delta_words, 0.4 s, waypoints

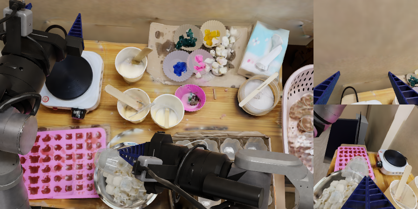R -76 789 99, -89 39 23, 15 -24 96, 3. L -210 679 371, 21 28 94, 98 1 -22, 103. Camera 946, 0 97 25, 100 0 0

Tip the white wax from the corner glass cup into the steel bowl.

R right 2 down 6 tipaway 6 ccw 4 tipleft 16 close 3
